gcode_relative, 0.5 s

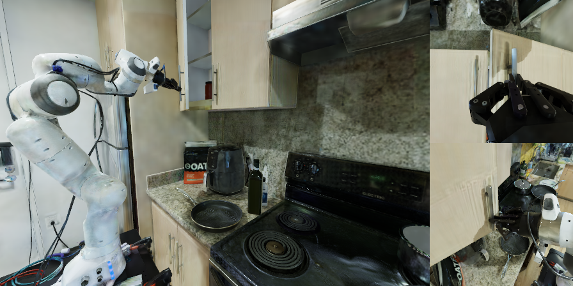R 465 254 706, 93 6 -37, -6 100 -1, 12. Camera -36 -738 541, 61 78 -15, 79 -62 -1

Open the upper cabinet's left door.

G91 G1 X-50.7 Y37.5 Z-0.6 A0.2 B-0.2 C-2.5 S0.2
